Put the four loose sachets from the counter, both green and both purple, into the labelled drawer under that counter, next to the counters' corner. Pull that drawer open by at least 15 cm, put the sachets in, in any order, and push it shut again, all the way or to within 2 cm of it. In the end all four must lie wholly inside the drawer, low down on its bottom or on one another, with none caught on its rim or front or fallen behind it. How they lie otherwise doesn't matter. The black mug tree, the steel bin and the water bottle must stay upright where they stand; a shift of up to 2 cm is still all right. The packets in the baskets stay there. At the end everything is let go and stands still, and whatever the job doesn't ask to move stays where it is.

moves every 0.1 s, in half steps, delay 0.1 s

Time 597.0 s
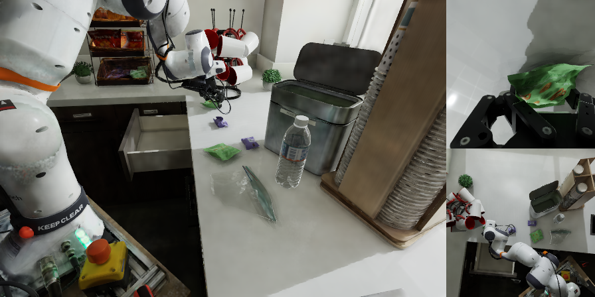C534 R493606502521594527421501561071e446493385

R498502496
hold
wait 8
R497478495
R492456488
R480414478
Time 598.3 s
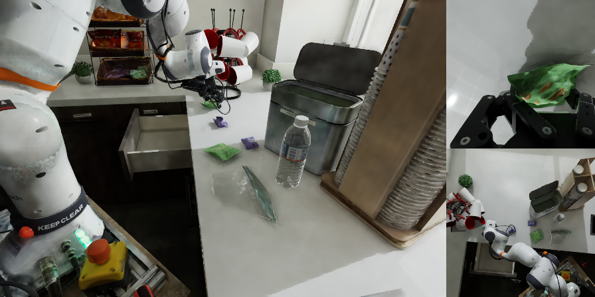C534 R492606501521594526421501561071e445491384

R469380466
R432376456497514510490
R402386449491526516490
R362426452485548524490
R335460460483562530490
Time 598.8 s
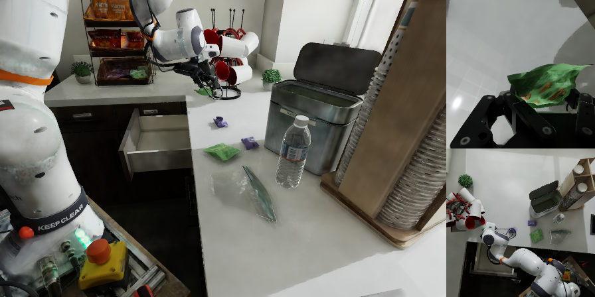C534 R486589497522594526424500565071e439482377

R319490470482574534490
R314506479480578536490
R331534483480578536490
R347556489482578537490
R388598497487556528490
